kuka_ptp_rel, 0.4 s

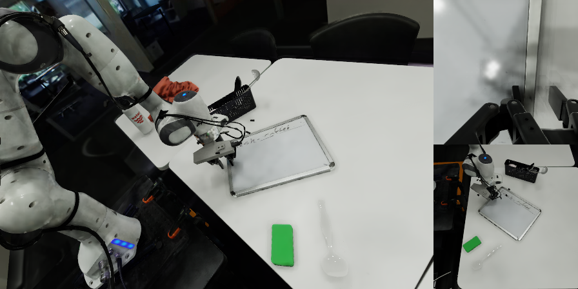R joints -2 30 -4 -142 16 171 -69, 441 -67 23, -1 -1 -100, -75 67 0, 38. Camera 218 -623 642, 29 71 -64, 65 -64 -41

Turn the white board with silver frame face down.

PTP_REL {A1 0.14, A2 0.07, A3 -0.06, A4 0.08, A5 0.44, A6 0.00, A7 -0.35}
GRIP(38.0)
